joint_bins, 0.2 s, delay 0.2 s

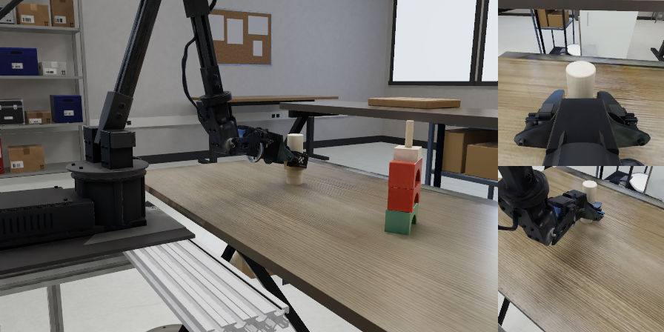R joints 9 19 57 0 -61 0, 341 52 46, 96 13 -26, 13 -99 0, 39. Camera -142 -599 186, 50 84 -19, 86 -51 0

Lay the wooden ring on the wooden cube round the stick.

127 104 126 126 152 129 142
